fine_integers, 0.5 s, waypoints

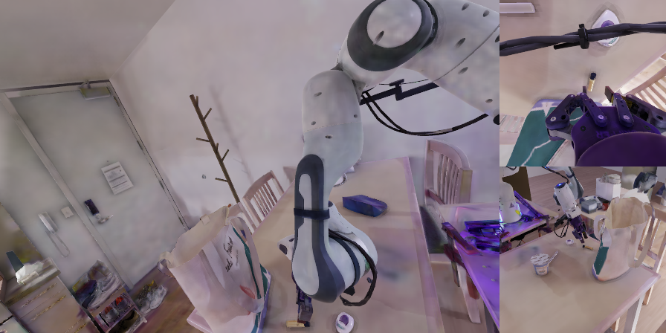R 534 168 63, 38 14 -92, -35 94 0, 48. Camera 258 523 617, 56 -80 -23, -81 -46 -37
53362,16830,6287,-4779,26901,1073,4834

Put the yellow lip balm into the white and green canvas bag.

53886,16962,3728,-3852,26869,870,4827
